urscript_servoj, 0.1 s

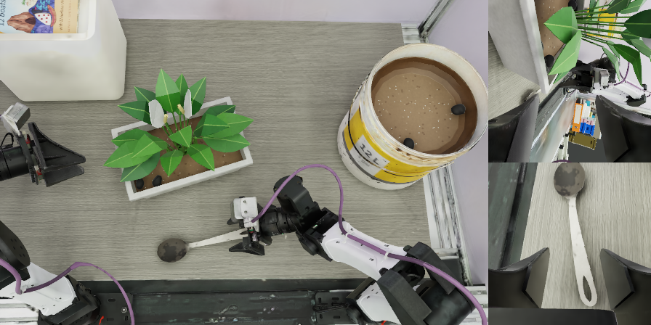R joints 39 83 27 17 -51 -27, 157 -17 65, -12 91 -40, 99 9 -10, 59. L joints 32 102 72 -80 71 25, 288 303 184, 41 -86 -31, 7 -31 95, 60. Camera 3 0 1054, 31 -4 -95, -1 -100 4
servoj([0.6828, 1.4565, 0.4669, 0.2987, -0.8916, -0.4651]) # right
rq_move(85) # right
servoj([0.5665, 1.7802, 1.2652, -1.3892, 1.2368, 0.4337]) # left
rq_move(84) # left

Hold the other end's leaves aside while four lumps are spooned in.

servoj([0.6401, 1.2989, 0.5561, 0.1547, -0.8459, -0.4562]) # right
rq_move(83) # right
